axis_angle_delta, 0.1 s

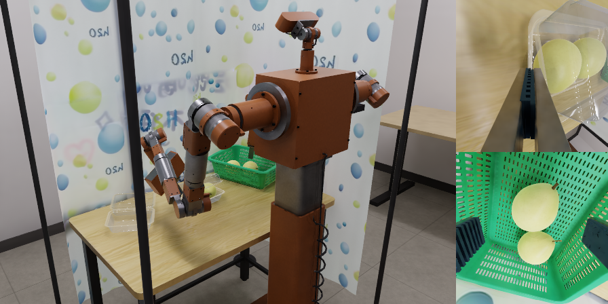R 541 -296 139, 18 -1 -98, -56 82 -11, 87. L 484 174 91, 4 -51 -86, 11 -85 52, 0. Camera -779 960 802, 72 -60 -34, -64 -77 0

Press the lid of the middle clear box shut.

right position: 0.0 0.0 0.0; gripper: 8.8
left position: -0.5 -0.6 2.2; gripper: 4.1
